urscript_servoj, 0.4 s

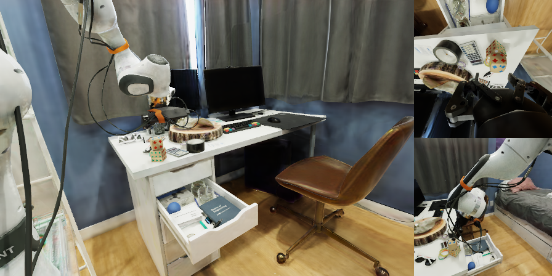R joints 45 24 -2 -119 64 161 -93, 486 460 141, 13 52 -85, -98 20 -3, 78. Camera 126 -392 357, 57 77 -28, 79 -61 -7
servoj([0.7924, 0.4119, -0.0427, -2.0732, 1.1145, 2.8038, -1.6245])
rq_move(15)

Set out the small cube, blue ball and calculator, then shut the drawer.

servoj([0.9526, 0.6233, -0.2733, -1.6954, 0.5543, 2.4776, -1.1372])
rq_move(17)
